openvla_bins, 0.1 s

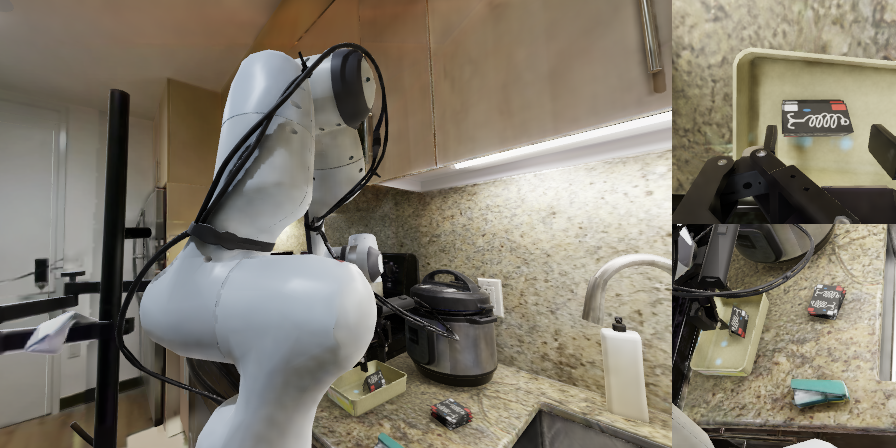R 101 373 716, 9 99 -11, -76 0 -65, 67. Camera 404, -4 -100 6

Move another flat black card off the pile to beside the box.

137 127 121 130 131 128 255
